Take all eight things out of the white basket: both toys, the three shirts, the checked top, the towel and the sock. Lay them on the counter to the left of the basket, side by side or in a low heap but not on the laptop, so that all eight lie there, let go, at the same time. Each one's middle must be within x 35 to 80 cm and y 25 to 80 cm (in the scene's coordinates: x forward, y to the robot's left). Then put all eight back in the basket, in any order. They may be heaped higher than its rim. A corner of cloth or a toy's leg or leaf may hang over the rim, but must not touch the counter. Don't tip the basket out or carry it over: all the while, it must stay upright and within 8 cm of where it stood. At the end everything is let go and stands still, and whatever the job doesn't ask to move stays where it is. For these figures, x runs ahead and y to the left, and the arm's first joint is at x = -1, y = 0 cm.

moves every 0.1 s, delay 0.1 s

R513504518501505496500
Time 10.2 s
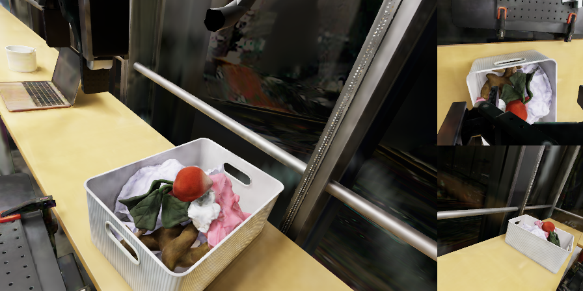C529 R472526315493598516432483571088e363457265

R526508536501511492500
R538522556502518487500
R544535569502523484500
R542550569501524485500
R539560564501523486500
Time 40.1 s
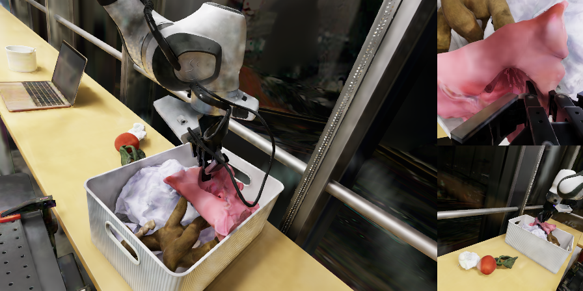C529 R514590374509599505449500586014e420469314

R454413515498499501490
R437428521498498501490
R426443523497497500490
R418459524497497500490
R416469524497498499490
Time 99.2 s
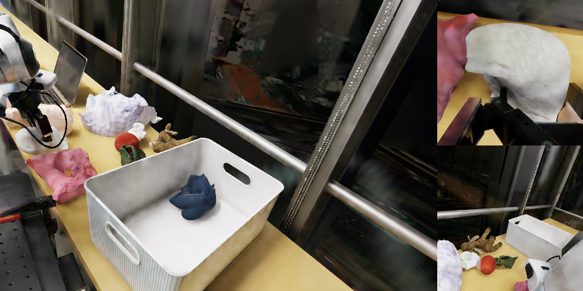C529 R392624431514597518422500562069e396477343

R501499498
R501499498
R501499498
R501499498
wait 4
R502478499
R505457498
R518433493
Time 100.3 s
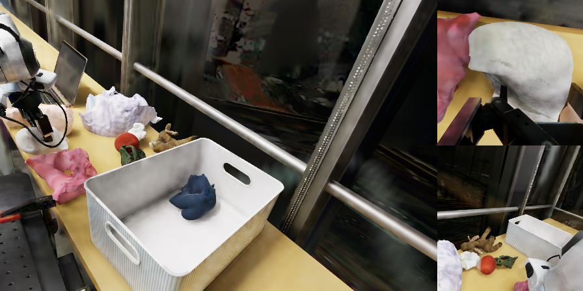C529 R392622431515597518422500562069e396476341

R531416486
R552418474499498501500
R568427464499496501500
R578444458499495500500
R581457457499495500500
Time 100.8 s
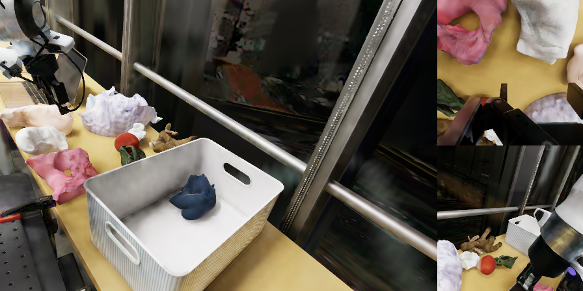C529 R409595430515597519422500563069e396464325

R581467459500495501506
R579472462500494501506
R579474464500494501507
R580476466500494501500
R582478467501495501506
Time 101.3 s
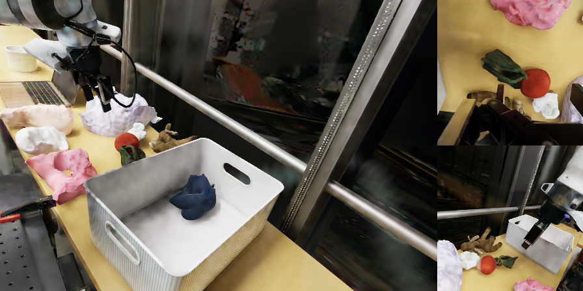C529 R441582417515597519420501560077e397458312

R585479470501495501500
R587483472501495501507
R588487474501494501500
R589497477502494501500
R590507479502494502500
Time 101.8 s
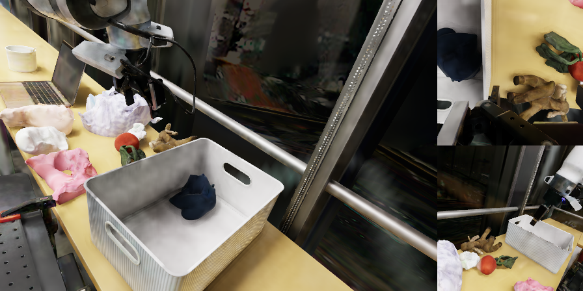C529 R471575405516597519418502557085e401458308

R589522481502495502500
R588534483502495503500
R577545488502495503500
R567552492503496502500
R549552499503497502500
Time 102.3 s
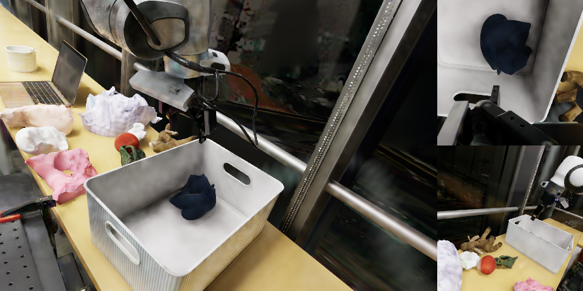C529 R503582394515597519416503554085e417465310

R537548504504498501500
R525533507504498500500
R518520507504498499500
R515508506504498498500
R513502504504498498500
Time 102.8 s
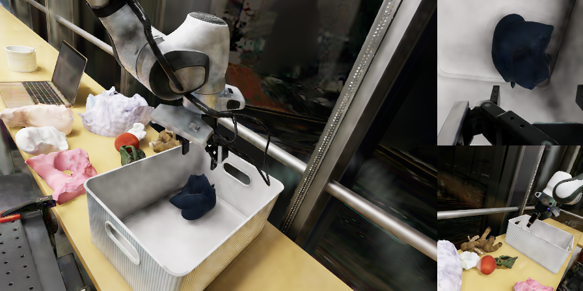C529 R512597393512598518415500553085e428474314

R512501503504498498500
R511501502504498498500
R510502502504499498500
R509503501503499499500
R506503500
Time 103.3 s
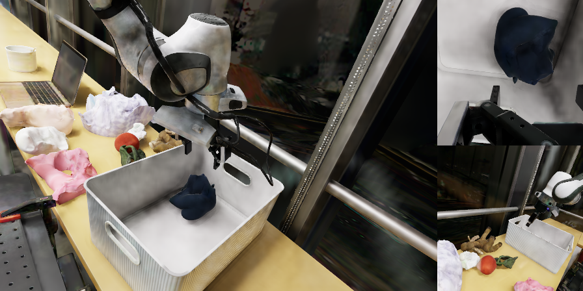C529 R513596394513597520415501552085e428474314

R503502501
R501501502
R499499502
R498499502
R498499502
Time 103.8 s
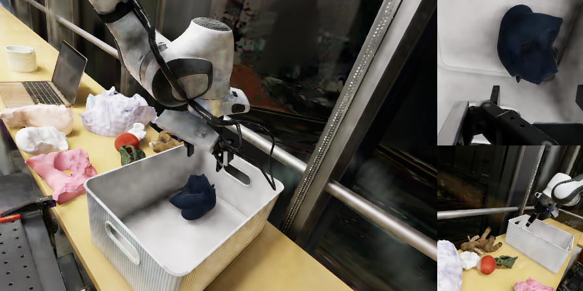C529 R515597394514597522414500552085e430475314

hold
hold
hold
hold
R499521501501499503500
R497543504501498506500
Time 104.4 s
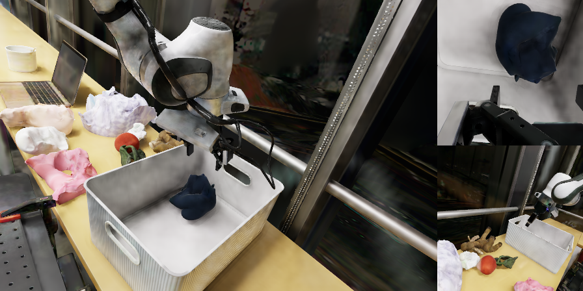C529 R515597394513597522414500552085e430476314

R498560504501498506500
R501568505501498504500
R503561506
R504550505
R505531504
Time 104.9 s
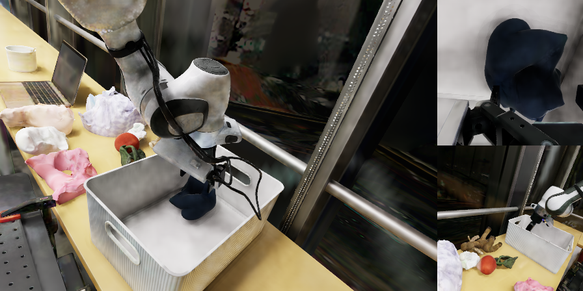C529 R513617394507597523414494550085e438485317

R506516503
R506505502
R505500501
R503500500
R502501500
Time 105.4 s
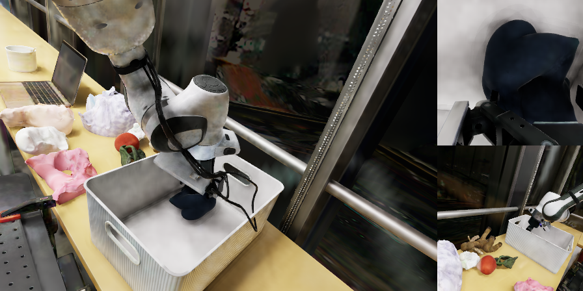C529 R514623395507597524414493550085e441490318

R501501499499499499460
R501500499499500499460
R501500499499500499460
R501500499499500499460
R500501499499500499460
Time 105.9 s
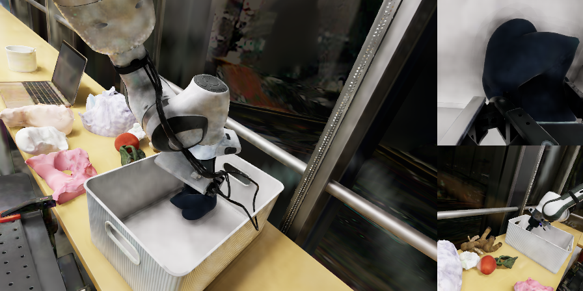C529 R514623395507597524414494550064e441490318

R500501499499500499460
R498482497499500499460
R496462495
R491437489
R484417482
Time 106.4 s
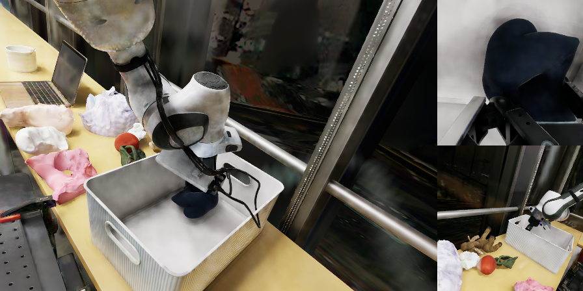C529 R515620396509597525413495550063e439487318

R478403480
R476397480498500503490
R473398485499500504490
R472402490499500504490
R459417502499502504490
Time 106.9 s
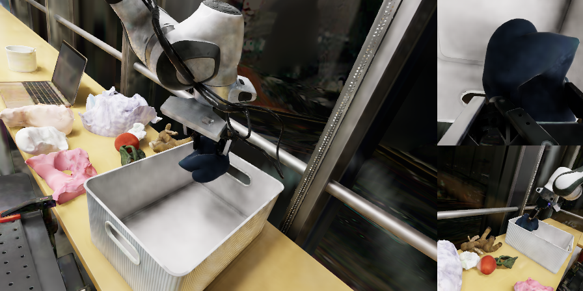C529 R515586395510596524413497550063e427472312

R448430512499503503490
R431449526500507504490
R417463535500511504490
R409481540500513504490
R408493539499514504490
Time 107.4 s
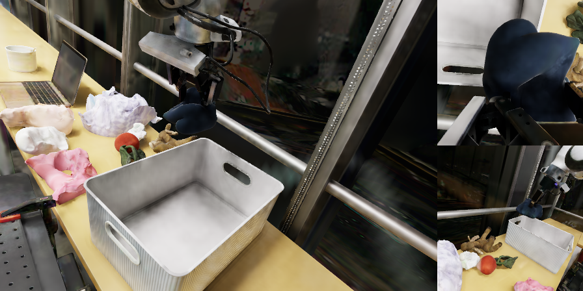C529 R497563406510596526416494554063e412462309

R413506536499514502490
R421514535499514501490
R426522534499514500490
R429526535500513499490
R431530538500513499490
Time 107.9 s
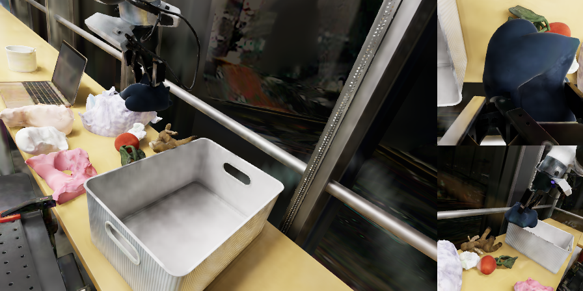C529 R465566425510596524425491565063e404461314

R432534540501513500490
R435540541501513500490
R438543541501513500490
R444551540501511500490
R450556540501510500490
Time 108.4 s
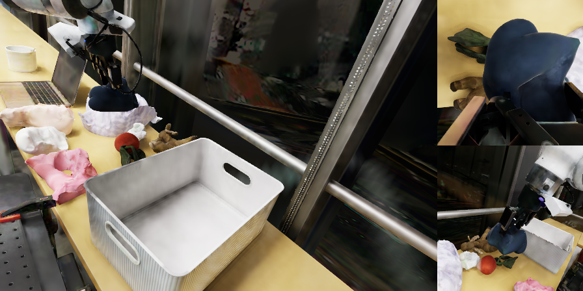C529 R437579440512596523434490574063e402465324

R462566535501507500490
R472574530501504499490
R487575521
R497573514
R504555510
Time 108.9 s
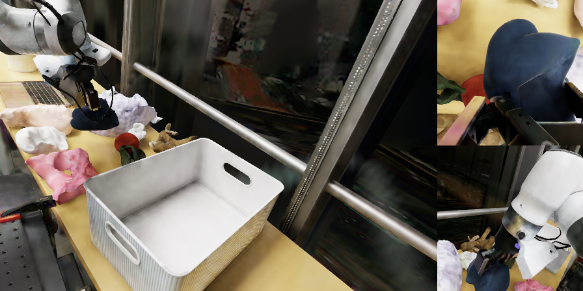C529 R422605449513596523437490577063e402476340

R506539508
R505523507
R503515507
R501510505
R500508504
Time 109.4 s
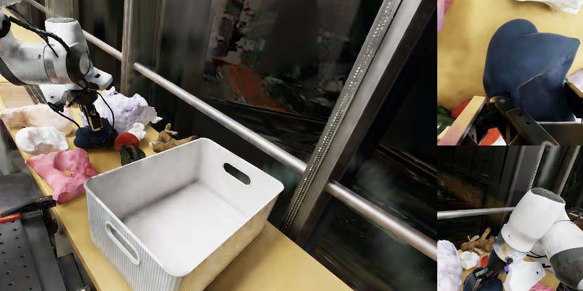C529 R423620451513596523437490577063e403485348

R500505504
R500503503
R501500503501502500523
R501498503501502500523
R501498502501502500523
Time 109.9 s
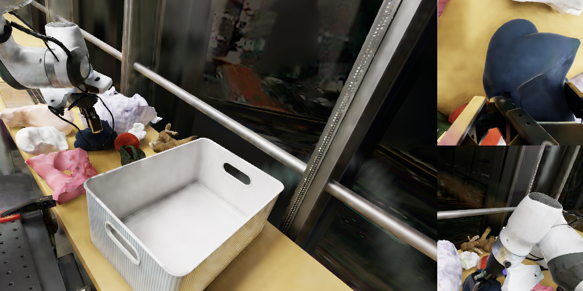C529 R423622451514596523437490577066e403487349

R501498502501502500516
R500499500501502500506
hold
hold
hold
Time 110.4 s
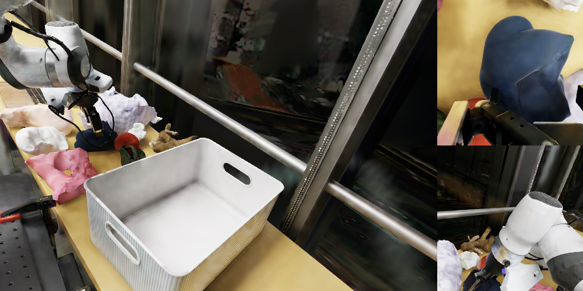C529 R423622452514596524438490578086e403487349

hold
R500483499
R500465499
R500447498498500503500
R499434495496500506500
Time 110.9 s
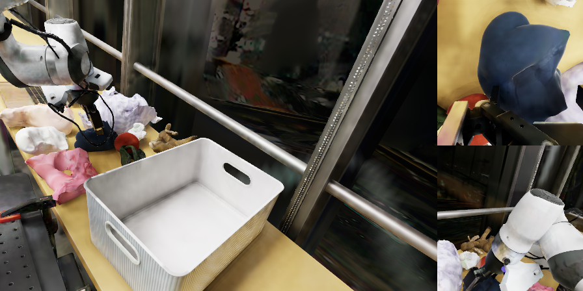C529 R423618453514596525439488578086e404485347

R498438491494499509500
R497446489493497511500
R495465488494497509500
R494481490496497506500
R492493491496497504500
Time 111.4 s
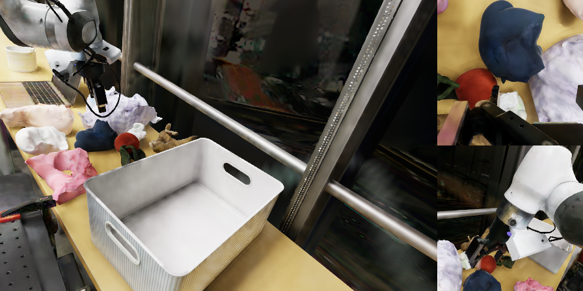C529 R425599454507597523441485579086e406477339

R491498492496497503500
R491499492496497503500
R492498492497497503500
R493498492497497503500
R494498493497498502500
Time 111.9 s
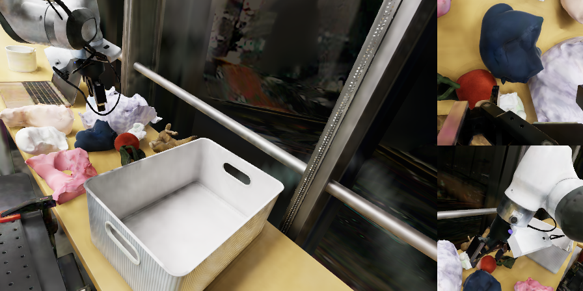C529 R424599453506597522440486579086e406477338

R497497495
R499496497
R500497498
R501498499
hold
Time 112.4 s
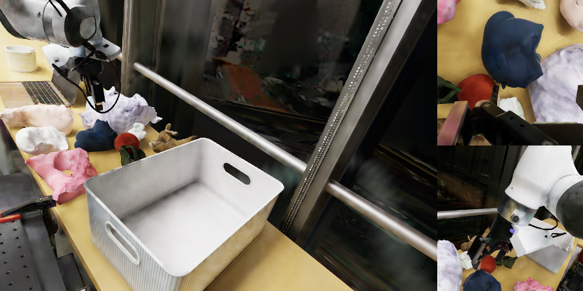C529 R423598452504598520439487578086e406476338

hold
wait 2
R499522498500501500500
R499542496499503500500
R499559496498504500500
R500568501499505500500
